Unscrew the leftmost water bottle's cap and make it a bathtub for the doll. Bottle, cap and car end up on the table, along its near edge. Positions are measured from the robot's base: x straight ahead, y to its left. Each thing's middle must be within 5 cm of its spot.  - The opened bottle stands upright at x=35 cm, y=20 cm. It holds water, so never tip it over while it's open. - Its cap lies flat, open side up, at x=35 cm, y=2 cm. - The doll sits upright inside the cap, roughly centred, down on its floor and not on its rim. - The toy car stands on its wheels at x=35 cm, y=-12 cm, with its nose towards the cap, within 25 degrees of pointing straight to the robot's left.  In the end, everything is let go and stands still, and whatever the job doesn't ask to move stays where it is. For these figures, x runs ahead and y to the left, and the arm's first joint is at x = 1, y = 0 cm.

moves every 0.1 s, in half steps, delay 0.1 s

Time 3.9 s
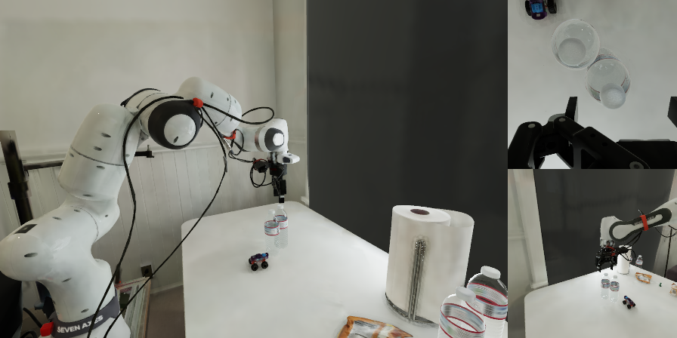C510 R524577464499600499487500599088e446486376

R511494501
R510496500
R508498500
R506500499
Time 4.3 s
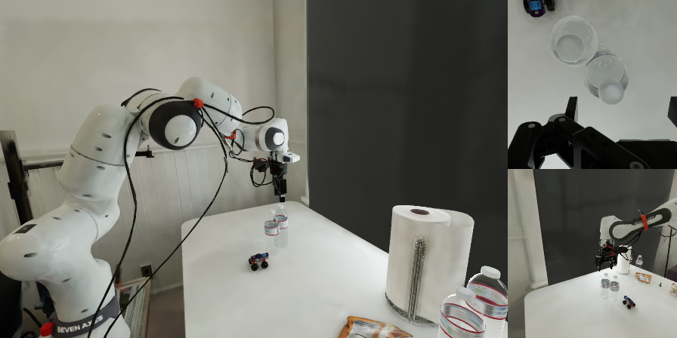C510 R525576464500600500488500599088e446487376

hold
hold
hold
hold
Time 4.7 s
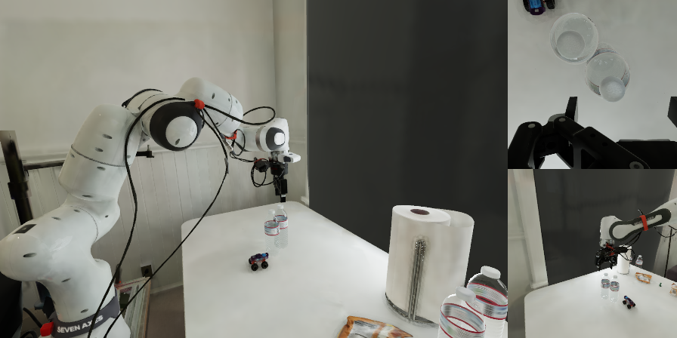C510 R526576464500600500489500599088e447487376

hold
R499514496e502502500
R498544490e505504497
R497558486e507506494
R497552488e505504495
R496534491
R496516493
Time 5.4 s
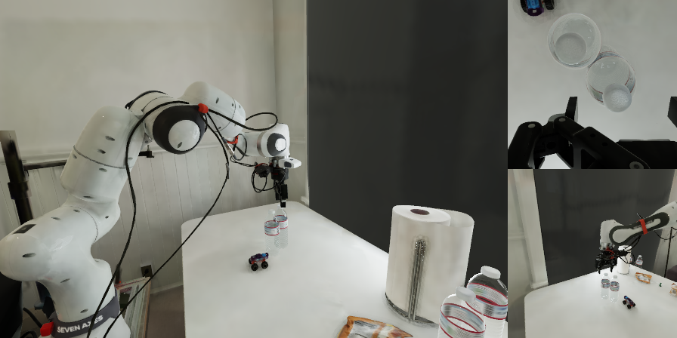C510 R526582464499600500489500599088e448489376

R496506493
R496502493
R496504493
R496502491
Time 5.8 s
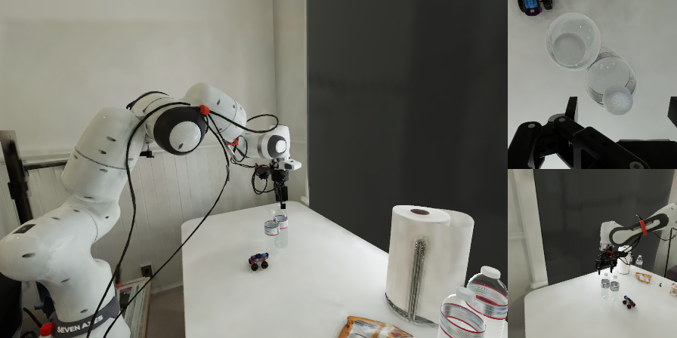C510 R526583464499600500489499599088e449489375

R497500488
R499498488
R500496490
R500496494
